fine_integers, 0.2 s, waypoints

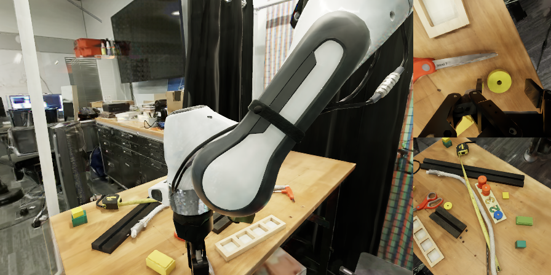R 407 266 27, -1 0 -100, -86 51 1, 57. Camera 130 478 406, 71 -66 -24, -69 -73 -4
40734,26602,2693,15426,-27255,-104,5692

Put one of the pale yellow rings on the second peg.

41369,26715,1125,15461,-27266,-70,5598
